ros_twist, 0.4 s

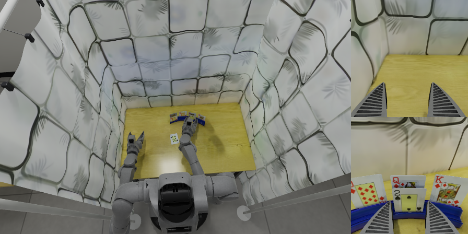R 613 -157 47, 82 -26 -50, -30 -95 1, 70. L 494 273 101, 86 0 -50, 1 -100 1, 89. Camera -147 -12 1447, 49 -1 -87, -6 -100 -3

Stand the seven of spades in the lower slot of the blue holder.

right_twist: {linear: {x: 0.000, y: -0.002, z: 0.002}, angular: {x: 0.00, y: 0.00, z: 0.00}}
right_gripper: {position: 0.063}
left_twist: {linear: {x: 0.000, y: 0.000, z: 0.000}, angular: {x: 0.00, y: 0.00, z: 0.00}}
left_gripper: {position: 0.090}
